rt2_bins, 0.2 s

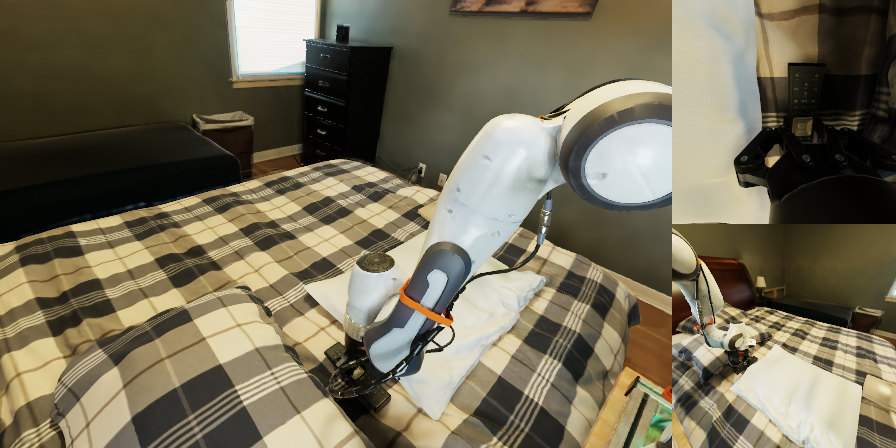R 500 181 49, 0 0 -100, -2 100 0, 49. Camera 192 553 758, 64 -56 -53, -63 -78 7

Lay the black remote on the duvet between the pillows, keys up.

0 128 128 128 128 128 127 69
